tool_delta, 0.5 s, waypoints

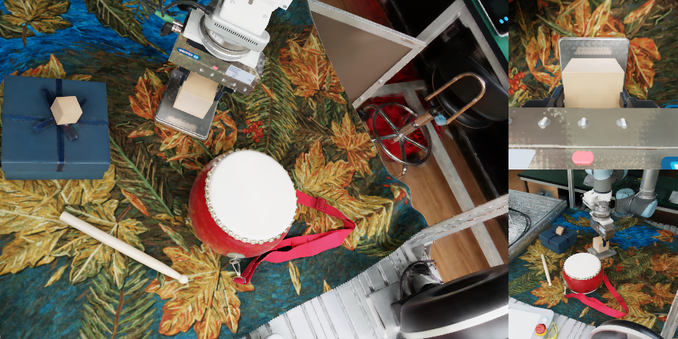R 185 679 498, 0 100 -1, -98 0 21, 59. Camera 761, 36 83 43, 92 -40 0

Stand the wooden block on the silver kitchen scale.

R498501515500500500459
